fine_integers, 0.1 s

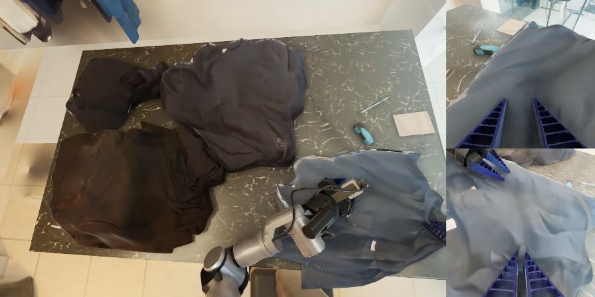R 301 -328 90, 52 67 -53, 80 -60 1, 13. L 414 -111 92, 51 -70 -49, -81 -59 0, 42. Camera 296 205 896, 29 13 -95, 4 -99 -13
30103,-32832,9008,-21754,-10867,-12099,1251,41379,-11071,9216,21163,-10830,12393,4197

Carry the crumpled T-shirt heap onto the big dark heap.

30105,-32809,9017,-21749,-10871,-12105,0,41369,-11035,8913,21168,-10834,12387,0
